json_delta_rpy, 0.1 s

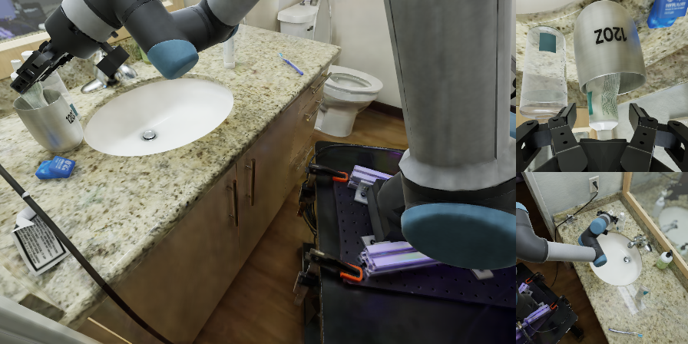R 769 -41 142, 76 31 -57, -28 95 13, 61. Camera 297 349 372, 7 -69 -72, -99 -13 4

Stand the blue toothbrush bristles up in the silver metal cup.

{"arm": {"position": {"x": -4.6, "y": -2.1, "z": 3.6}}}
